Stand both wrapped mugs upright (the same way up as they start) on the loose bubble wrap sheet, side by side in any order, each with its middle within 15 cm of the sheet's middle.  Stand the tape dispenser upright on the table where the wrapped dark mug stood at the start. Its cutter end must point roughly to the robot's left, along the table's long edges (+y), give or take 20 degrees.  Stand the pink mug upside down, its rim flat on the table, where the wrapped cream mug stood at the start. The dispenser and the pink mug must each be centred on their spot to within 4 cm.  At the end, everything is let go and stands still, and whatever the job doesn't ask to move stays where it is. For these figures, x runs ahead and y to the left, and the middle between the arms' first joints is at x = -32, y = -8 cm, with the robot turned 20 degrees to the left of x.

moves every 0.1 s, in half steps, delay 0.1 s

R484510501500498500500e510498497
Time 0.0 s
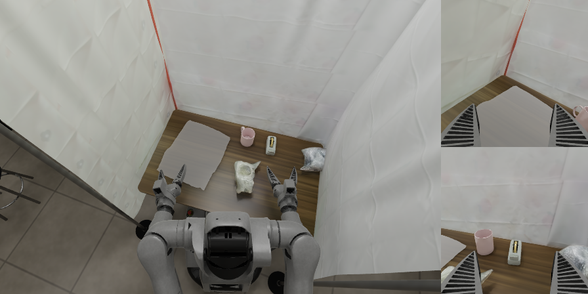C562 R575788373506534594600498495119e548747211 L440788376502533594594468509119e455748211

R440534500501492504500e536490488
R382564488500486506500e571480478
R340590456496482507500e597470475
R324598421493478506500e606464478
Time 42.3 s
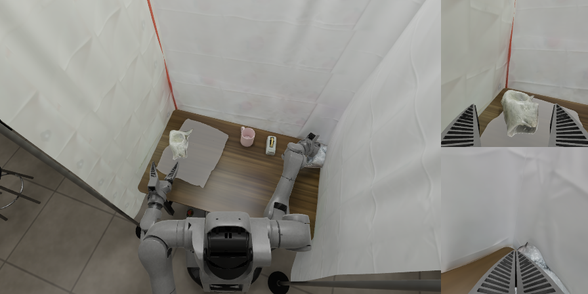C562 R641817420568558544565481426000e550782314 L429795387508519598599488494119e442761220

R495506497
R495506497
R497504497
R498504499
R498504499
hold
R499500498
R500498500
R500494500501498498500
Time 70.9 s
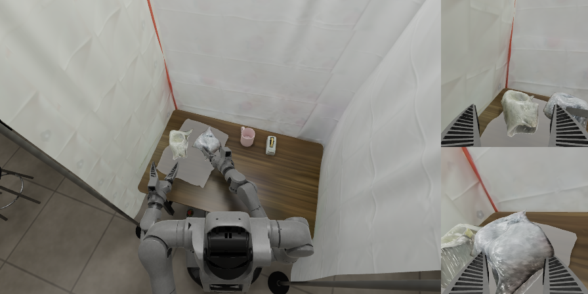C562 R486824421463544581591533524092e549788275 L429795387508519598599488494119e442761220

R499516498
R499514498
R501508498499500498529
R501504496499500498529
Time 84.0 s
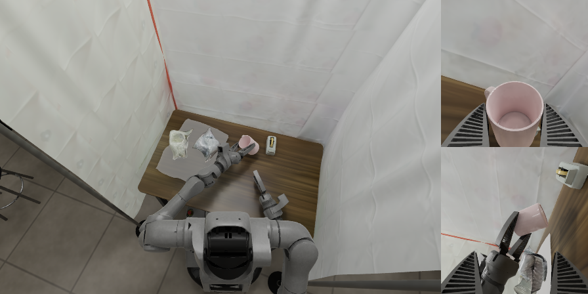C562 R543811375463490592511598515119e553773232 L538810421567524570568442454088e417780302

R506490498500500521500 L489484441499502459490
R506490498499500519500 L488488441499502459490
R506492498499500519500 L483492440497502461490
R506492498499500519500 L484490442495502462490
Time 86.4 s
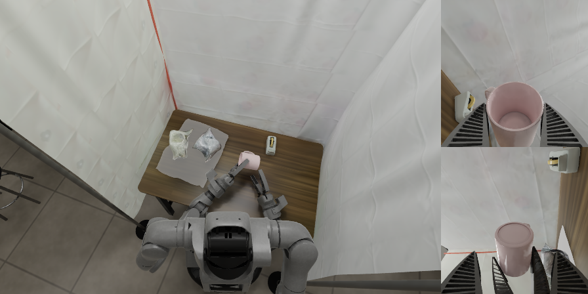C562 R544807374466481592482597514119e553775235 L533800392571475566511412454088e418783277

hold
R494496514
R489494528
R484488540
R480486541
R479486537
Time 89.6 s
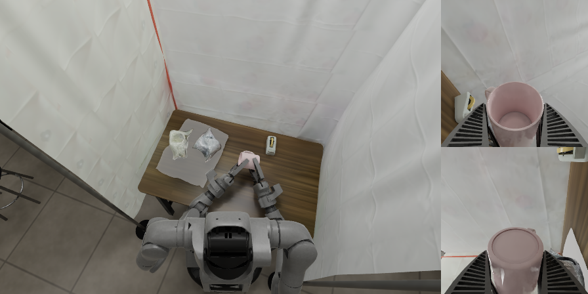C562 R539803389467480592482597514085e550779242 L532799392571475566511412454102e419783277

L500500500500500500506
hold
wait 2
L486504487
L472508475
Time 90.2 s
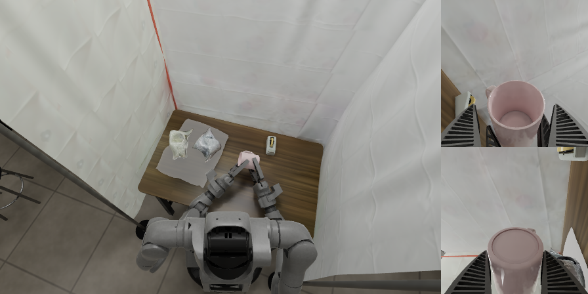C562 R539803389467480592482597514085e550779242 L532800391571475566511412454119e418783276

R499502498499500496490 L454508463
R499504496498500494490 L444508458
R501502496500500494490 L446510457
R502504491501500487490 L440506478
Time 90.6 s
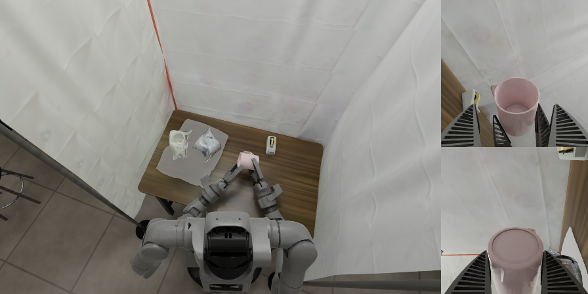C562 R538804389466482592484598513085e550779241 L524803384571476566512412454119e413780272

R501504487500500479490 L429502499
R503504487499500482490 L438500507
R502508485498500480490 L439500513
R501510483499500473490 L433502521
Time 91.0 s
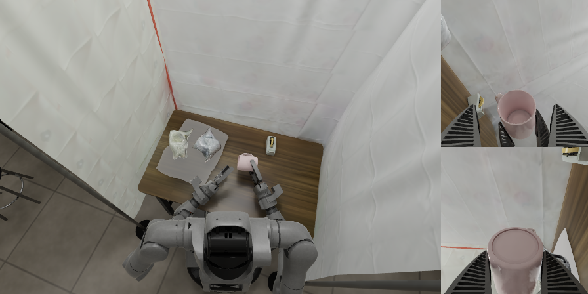C562 R537805386463486592495599513085e551777238 L511803384571475566511412454119e407776270

R503508482499502473490 L430502524
R503508482499502473490 L432502523
R501508481498500471490 L428500526
R499506482499500473490 L431500528
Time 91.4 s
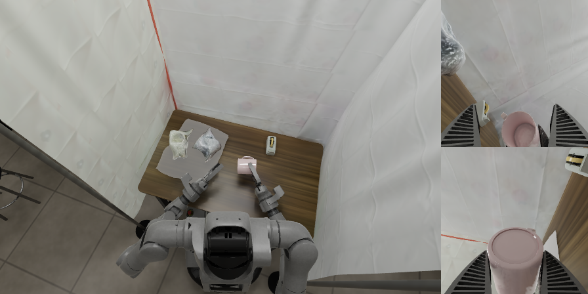C562 R537807383461494592514598512085e552774233 L498804388571475566511412454119e401772272

R498508478500500469490 L440500523
R497512474500498463490 L450500520
R496510472499498461490 L470498513
R496510470499500461490 L488496508
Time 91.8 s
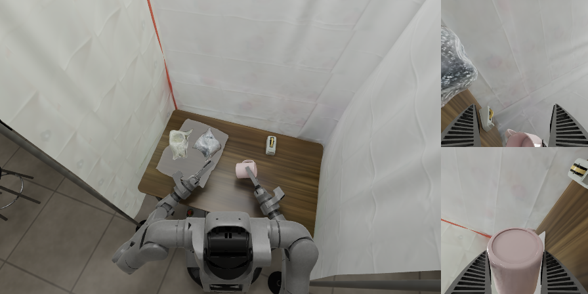C562 R536809378460504591537592512085e553769227 L488804392571475566512412454119e398769274

R496510470499500461490 L495496504
R498510471497500461490 L495496504
R498508478497500461490 L495496504
R497508482499498461490 L497498503
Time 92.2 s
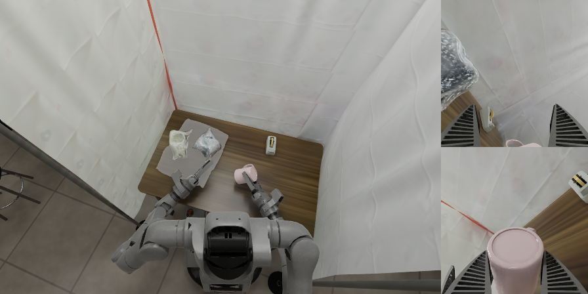C562 R535812373462517591561579511085e553762220 L487804392571475566511412454119e398769275

R498508494500498463490
R499508502500496463490
R499506511499496461490e524498495
R498506515499496461490
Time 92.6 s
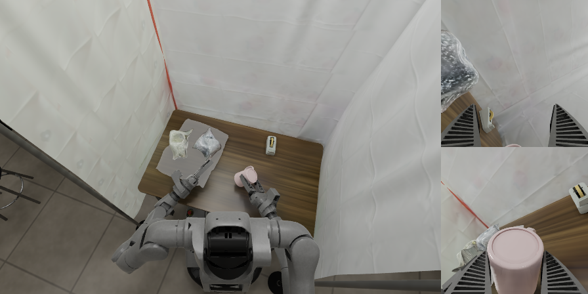C562 R535815372467528590580559511085e555758217 L487804392571475566511412454119e398769275

R496508516500494463490
R497506519502494462490
R495506520501496460490
R495504520501496460490
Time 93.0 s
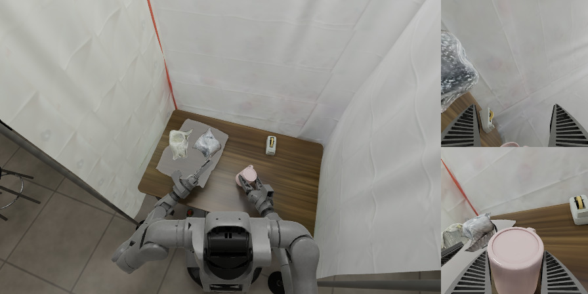C562 R535818374473538589593535514085e559759217 L487804392571475566511412454119e398769275

R498506521500496463490
R498506521500496465490
R499500517502496479490
R499500513503498487490
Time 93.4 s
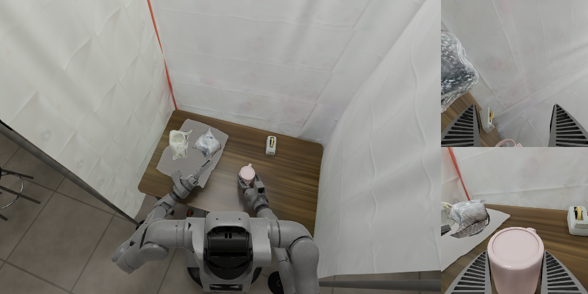C562 R535820377481544588598511516085e562763220 L487804392571475566511412454119e398769275

R503506510501498487490
R498510509499498488490
R500506508501500489490
R500506508502500493490
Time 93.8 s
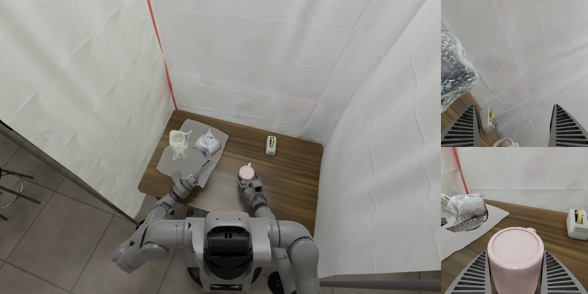C562 R535822378483546587598503517085e563765222 L487804392571475566511412454119e398769275

R502508506
R500504506
R500498506
R502494506
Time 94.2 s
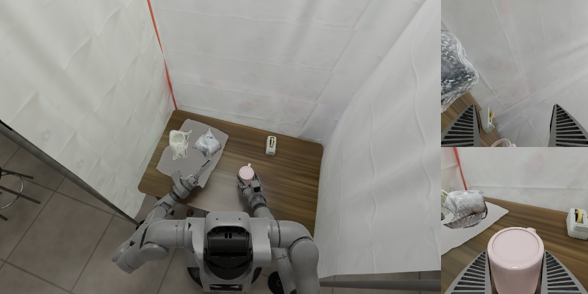C562 R535824378484546587598501518085e563765222 L487804392571475566511412454119e398769275

R502494506
R501494504
R501494504
R501496504
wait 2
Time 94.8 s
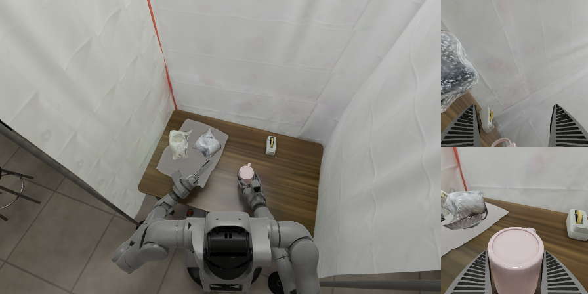C562 R535824379484546587598500517085e564765222 L487804392571475566511412454119e398769275

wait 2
R500508500
R500516500
R500518500
R500516500
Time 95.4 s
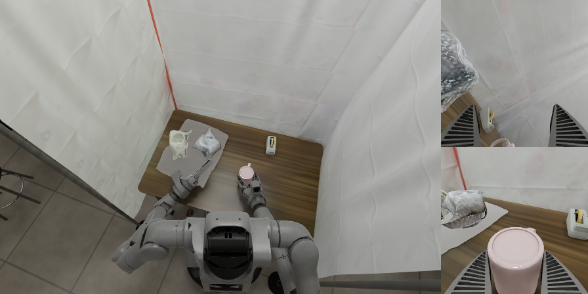C562 R535825379484546588598500517085e564766223 L487804392571475566511412454119e398769275

R500514500
R500512500
R498512501
R498510501
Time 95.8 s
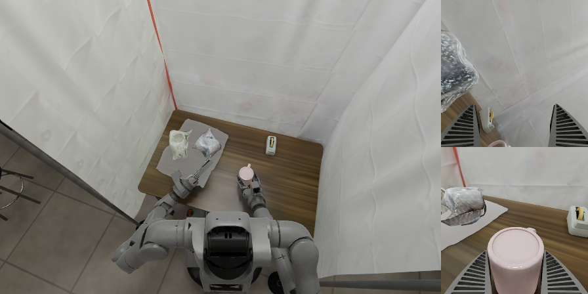C562 R535828379485546588598500517085e564766223 L487804392571475566511412454119e398769275

R498506501499500498536
R498502499499500498536
R499502498500500500532
R499504498498500501507
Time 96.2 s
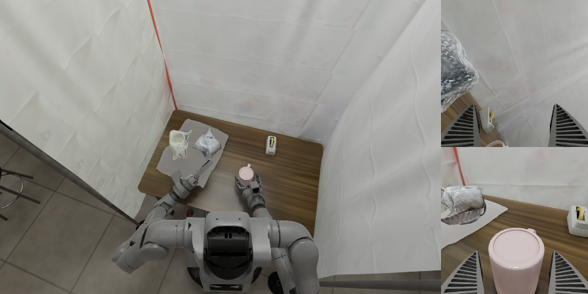C562 R535828379485545588598499517115e563766223 L487804392571475566511412454119e398769275

R499504498
R499504498
hold
hold
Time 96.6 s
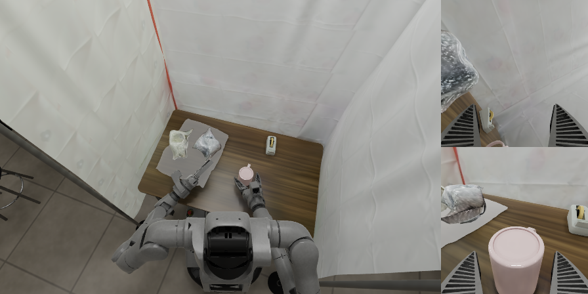C562 R535829379485546587598499517118e564766223 L487804392571475566511412454119e398769275

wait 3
R502492493
R503482487500498500500
R508466471500496500500
R511454457
R522450469499500496500
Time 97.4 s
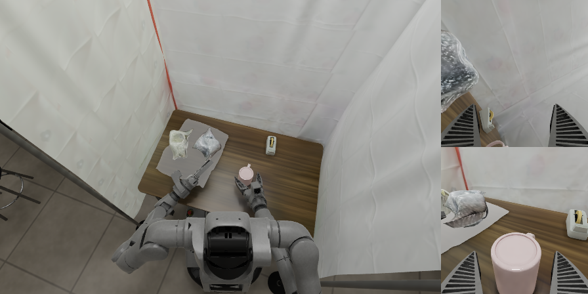C562 R535823376483545588598500519118e565764221 L487804392571475566511412454119e398769275

R534452486498504492500
R543464521497510490500
R550478544497516488500
R547480555499516490500
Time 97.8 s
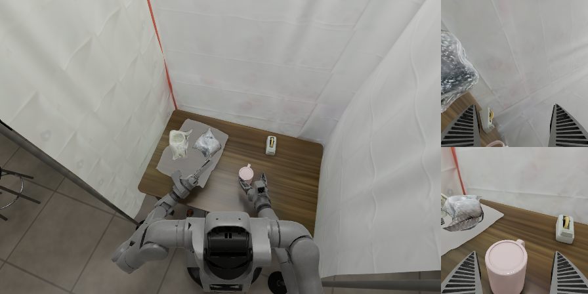C562 R542815376489548587599496515118e565762219 L487804392571475566511412454119e398769275

R542480561501516489500
R545484564501518489500
R546484568501518489500
R534488547500512492500
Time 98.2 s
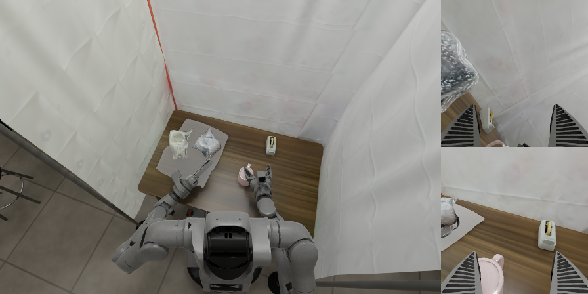C562 R550813387502549587599489504118e559772231 L487804392571475566511412454119e398769275

R533486549500512492500
R540488555499516490500
R546486566499518488500
R532488547500512492500
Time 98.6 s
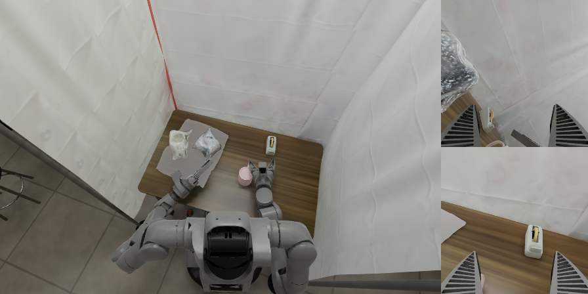C562 R557811396513550586598483494118e554780244 L487804392571475566511412454119e398769275

R533486549500512494500
R540490555499516490500
R547486564501518487500
R530486546500512492500
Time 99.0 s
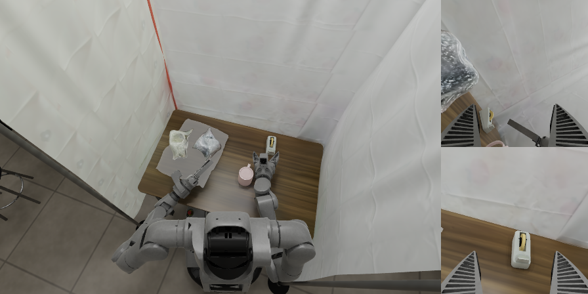C562 R564810406524549583596477485118e549785258 L487804392571475566511412454119e398769275

R533488545500514494500
R544490552498518492500
R550490561497520490500
R564492550496524495500
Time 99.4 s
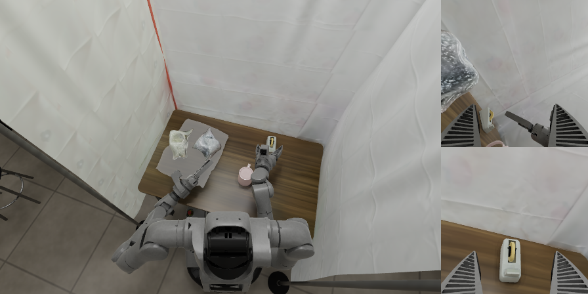C562 R571808416535549580593472476118e543787272 L487804392571475566511412454119e398769275

R570500541496526499500
R558502527496522501500
R558510515495522505493
R569518503494526508493
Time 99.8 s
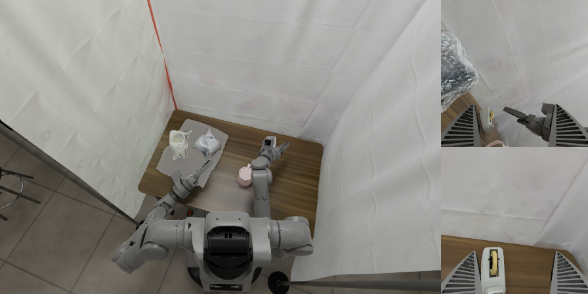C562 R582809423547552572588471463117e537785287 L487804392571475566511412454119e398769275

R562518499494524508500
R560518500494522510496e489486555
R570522497493526512495e495484564
R564518499493524510500
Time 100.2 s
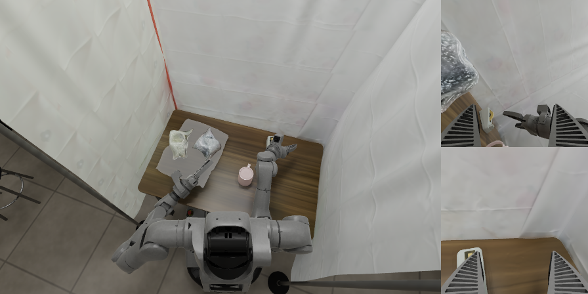C562 R596814422554558561583476450108e533782297 L487804392571475566511412454119e398769275

R559516502493522510495
R563520501493524512495
R556518501495522512500
R555518503495522512496
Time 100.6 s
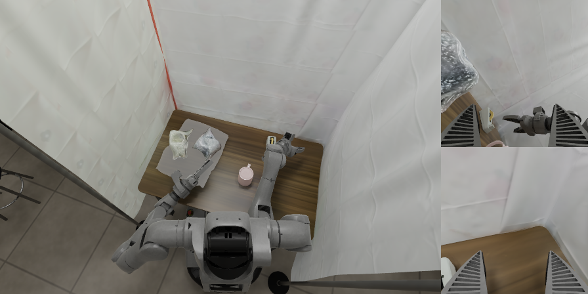C562 R609818421558566548575479438101e532777311 L487804392571475566511412454119e398769275

R563520501493524512495
R557516503495522512500e519470567
R555514505496524514500e525462572
R568518499494528514500
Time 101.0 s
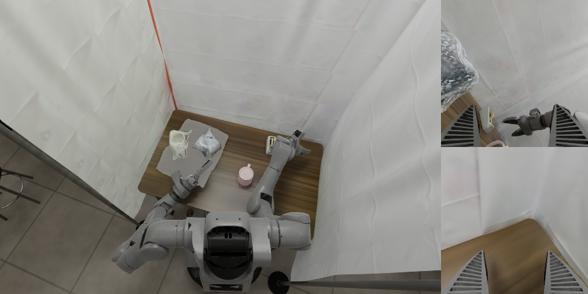C562 R620824420558573535566482427097e534770324 L487804392571475566511412454119e398769275

R550506507496520509500
R528498511497520513494
R525506499496526522494
R502496506497526528500
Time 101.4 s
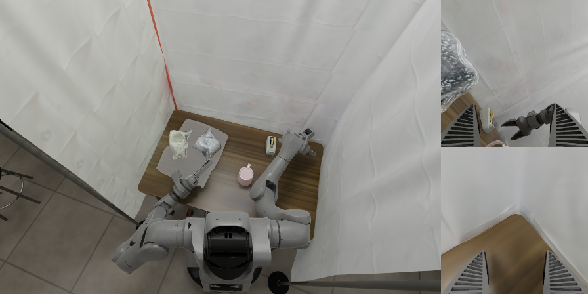C562 R629828418555580522555485418092e538761337 L487804392571475566511412454119e398769275

R480486512499524532500
R466484512499522534500e511392570
R463482510500522531500e517390562
R462480513500520531500
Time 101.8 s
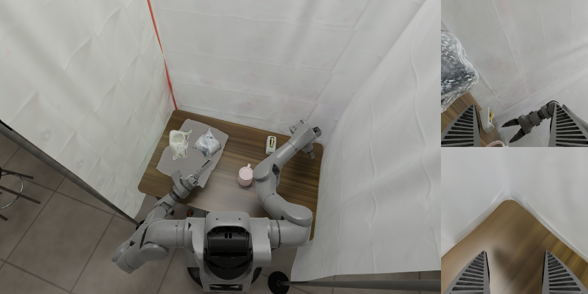C562 R626829416539592510541493409090e543743351 L487804392571475566511412454119e398769275

R468480511500522531500
R477480507500524531500
R476480509500524531500e561404533
R477480508501526527500e557406525
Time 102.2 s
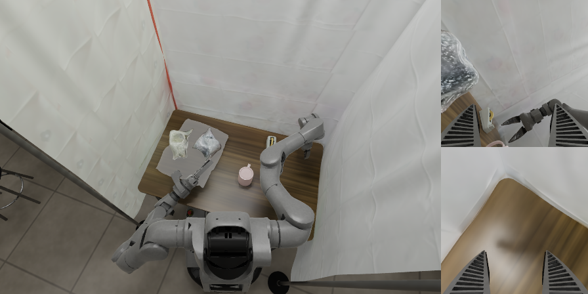C562 R618829415518598504527499404090e550726359 L487804392571475566511412454119e398769275

R477476515503528524500
R477478515503532518500
R480482510501534512500
R477484513502538506500
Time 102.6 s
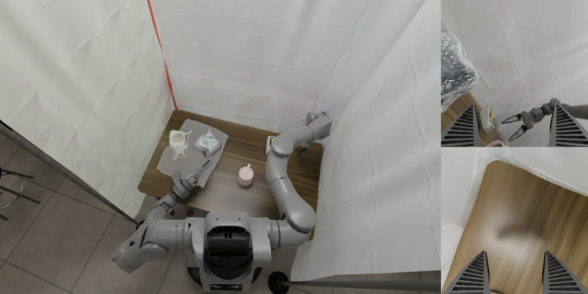C562 R612827417502600503506503400090e558711362 L487804392571475566511412454119e398769275

R476486511501540502500
R474488510501540502500
R473488508501540502500
R473488506501540502500
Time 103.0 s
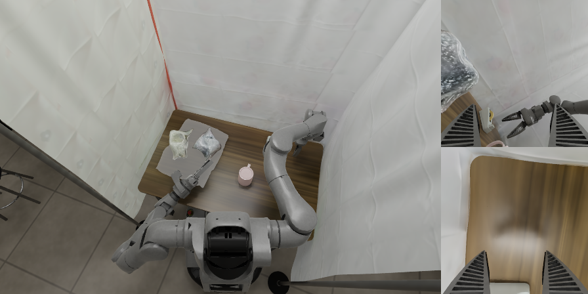C562 R606825419500600504479504402090e556703362 L487804392571475566511412454119e398769275

R471490506501540502500
R471490508501542502500
R469490509501542502500e490466494
R470490511501540504500e494466493
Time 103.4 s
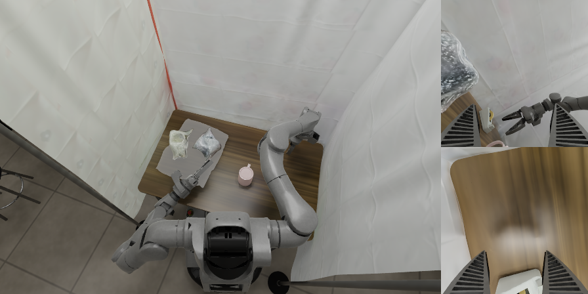C562 R600824421499600505452504413090e552697361 L487804392571475566511412454119e398769275

R475486513502540501500
R473490514502540501500
R467494509501540502500
R470492511501540504500
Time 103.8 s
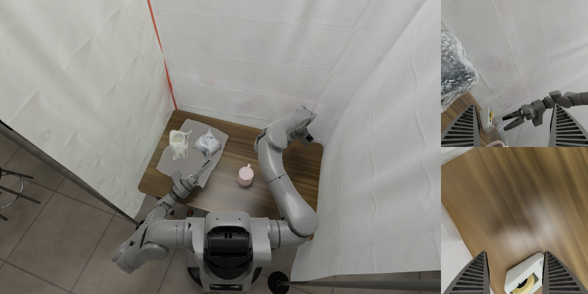C562 R594823423499600506429503430090e550693360 L487804392571475566511412454119e398769275

R470490513503540503500
R470492511501540502500e510478497
R470490511501540502500
R472488512503542503500
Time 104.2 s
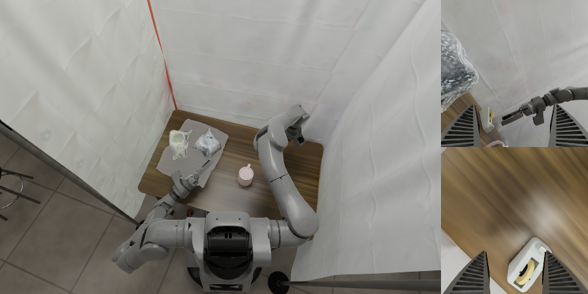C562 R588822425499600508412502452090e550689359 L487804392571475566511412454119e398769275

R471492508501540504500
R469494507501540504500e521488500
R467496507501540504500e527486501
R485490506501524502500
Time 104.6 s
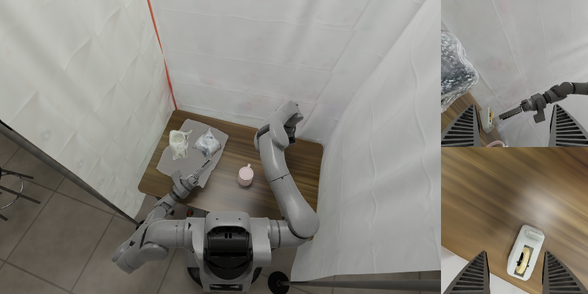C562 R582821428499600510402501479090e552688359 L487804392571475566511412454119e398769275

R487492504501520502500
R480498504501524502500
R478498502499524502500e531492500
R485498500499514502500e539488499
